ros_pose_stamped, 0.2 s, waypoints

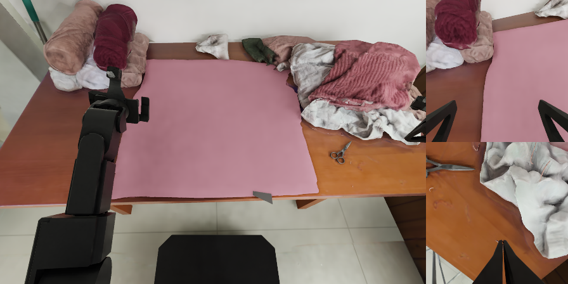R 515 -567 88, 18 16 -97, 74 -67 3, 2. L 611 278 143, 86 10 -51, 0 -98 -18, 99. Base. Camera 219 26 567, 51 0 -86, 0 -100 1
right_pose: {position: {x: 0.5153, y: -0.5673, z: 0.0875}, orientation: {x: -0.907, y: -0.404, z: -0.117, w: 0.037}}
right_gripper: {position: 0.0015}
left_pose: {position: {x: 0.6108, y: 0.2779, z: 0.1433}, orientation: {x: -0.867, y: 0.043, z: -0.490, w: 0.081}}
left_gripper: {position: 0.0991}
base: {forward: 0.0000, left: 0.0000, turn_left: 0.000}

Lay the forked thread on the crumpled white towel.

right_pose: {position: {x: 0.5431, y: -0.5626, z: 0.0819}, orientation: {x: -0.925, y: -0.354, z: -0.135, w: 0.040}}
right_gripper: {position: 0.0000}
left_pose: {position: {x: 0.6108, y: 0.2778, z: 0.1432}, orientation: {x: -0.868, y: 0.043, z: -0.489, w: 0.081}}
